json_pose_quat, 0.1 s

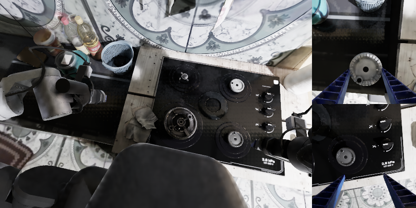R 234 -377 227, 20 -3 -98, -15 -99 0, 86. L 326 295 174, 37 3 -93, 8 -100 0, 65. Camera 139 -1 800, 31 6 -95, 19 -98 0
{"right": {"position": [0.234, -0.377, 0.227], "rotation": [0.009, 0.992, -0.076, 0.101], "gripper": 0.086}, "left": {"position": [0.326, 0.295, 0.174], "rotation": [0.008, -0.981, -0.040, -0.189], "gripper": 0.065}}

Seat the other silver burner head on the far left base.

{"right": {"position": [0.220, -0.402, 0.246], "rotation": [0.008, 0.991, -0.067, 0.113]}, "left": {"position": [0.340, 0.274, 0.175], "rotation": [0.006, -0.981, -0.032, -0.193], "gripper": 0.048}}
